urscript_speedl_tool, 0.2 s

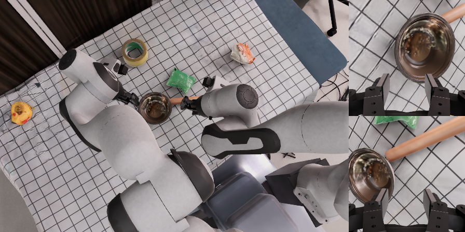R 57 1056 269, -42 90 12, 85 44 -29, 42. L -160 1060 299, 41 91 -12, 85 -42 -30, 42. Camera 1184, 0 97 23, 100 0 0

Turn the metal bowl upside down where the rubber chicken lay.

speedl(in_tool([-0.015, -0.022, 0.034, 0.05, -0.03, -0.09]), a=5) # right
rq_move(128) # right
speedl(in_tool([0.017, -0.029, 0.009, -0.05, 0.00, -0.09]), a=5) # left
rq_move(128) # left
